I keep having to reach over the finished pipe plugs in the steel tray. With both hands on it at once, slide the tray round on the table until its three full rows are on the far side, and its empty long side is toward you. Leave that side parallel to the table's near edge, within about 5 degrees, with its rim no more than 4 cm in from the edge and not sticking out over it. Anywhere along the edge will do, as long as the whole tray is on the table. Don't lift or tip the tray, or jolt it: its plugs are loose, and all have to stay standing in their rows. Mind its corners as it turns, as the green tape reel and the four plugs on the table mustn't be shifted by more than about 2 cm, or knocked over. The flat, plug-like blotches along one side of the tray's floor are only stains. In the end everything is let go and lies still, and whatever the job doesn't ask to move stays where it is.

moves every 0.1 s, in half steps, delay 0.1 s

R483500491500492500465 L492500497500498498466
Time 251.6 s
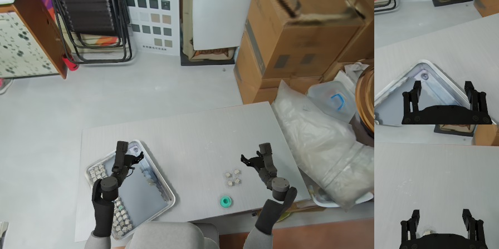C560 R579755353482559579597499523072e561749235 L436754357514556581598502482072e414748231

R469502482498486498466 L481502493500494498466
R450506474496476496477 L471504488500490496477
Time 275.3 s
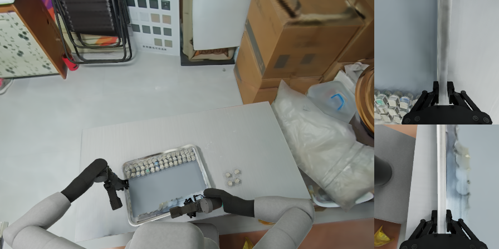C560 R499796295458590507472480594014e599706277 L419798321518598496405516472014e370701262

R480498473498508502490 L496498506502508498490
R478498474500506502490 L496498506500508498490
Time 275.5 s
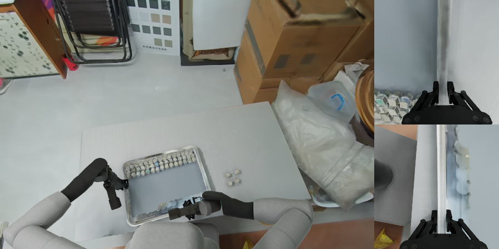C560 R497796293458590508476480595014e599708277 L419798322517598496405516475014e370701263

R482498477500506502490 L498498506500506500490
R485498481 L498498506500506500490
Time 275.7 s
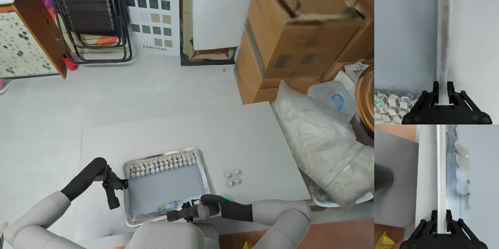C560 R496796291458590510478479595014e598710276 L418798322518598496404516477014e370701263

R487498483498504500490 L500498504
R487498485 L500498504502504498490
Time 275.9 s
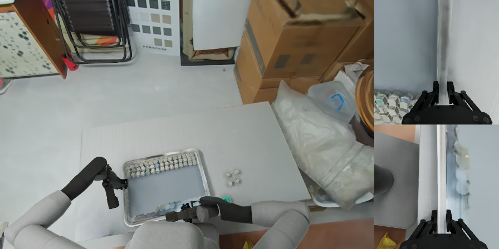C560 R495796290458590511480479596014e598711276 L418798322517598495404516479014e370701263

R487498485498504502490 L500500504
R487500485 L500500504500504500490
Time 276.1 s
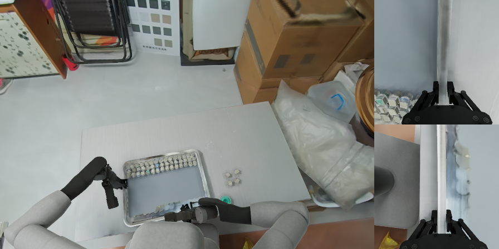C560 R494796289459590511481479596014e597712275 L418798323517598495403516481014e370701263

R487500485498502502490
R491500489
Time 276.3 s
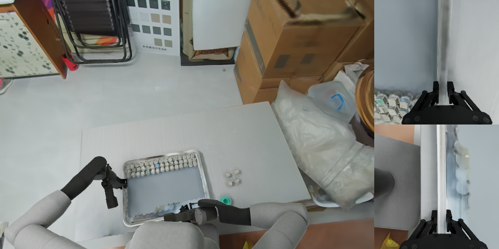C560 R493796288458590512483479596014e597713275 L417798323517598495403516482014e370701264

R493500490
R495500490
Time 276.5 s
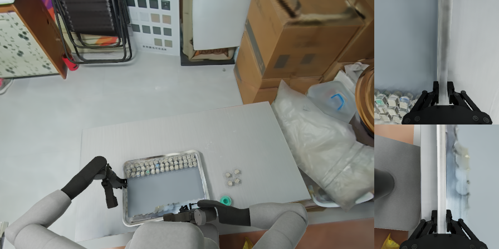C560 R493796288458590512483479596014e597714275 L417798323517598495403516482014e370701264

R495500490
R495500492
R495500492
R495500492
R495500492
R495500492
R495500492
R495500492
R495500492
R495500492
R495498492498500500525 L502498500500502498525
R495496492498500500525 L502496500500502498525
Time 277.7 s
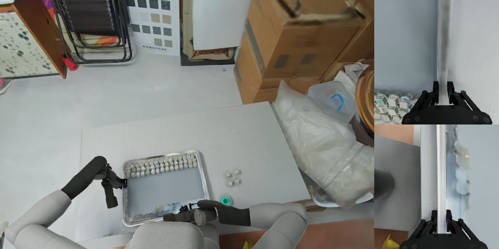C560 R493796288458590512483479596015e597714275 L418798323517598495403516482016e371701264

R497478492498500502520 L496480500500500500520
R504462496500500500505 L486464499500500502505
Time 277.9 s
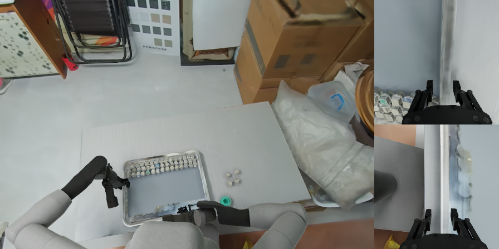C560 R492795286458590511483480597035e597714275 L419798323519598494403518483035e370701264

R506434494 L478434500
R503412490 L474412500
